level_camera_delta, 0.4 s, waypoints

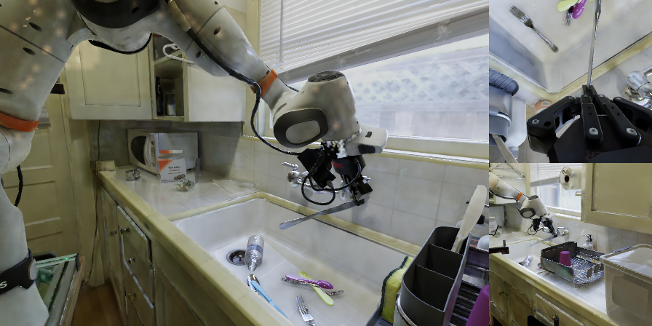R 304 216 602, 42 86 29, -11 -27 96, 2. Camera 556, 0 19 98, 100 -1 0

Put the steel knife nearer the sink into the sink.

R501674519515507523498
